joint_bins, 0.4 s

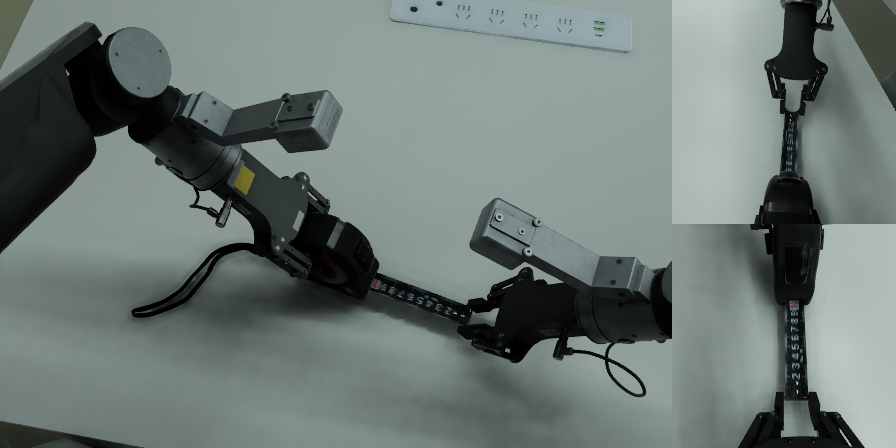R joints 36 36 -44 -77 7 25 60, 480 -90 26, 15 62 -77, 97 -23 0, 22. L joints -62 28 72 -49 -23 1 -72, 515 72 60, -7 -67 -74, -99 11 0, 43. Camera 107 -17 821, 49 9 -86, 18 -98 0

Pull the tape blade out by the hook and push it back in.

118 152 138 124 137 110 137 2 128 128 128 128 128 128 128 101
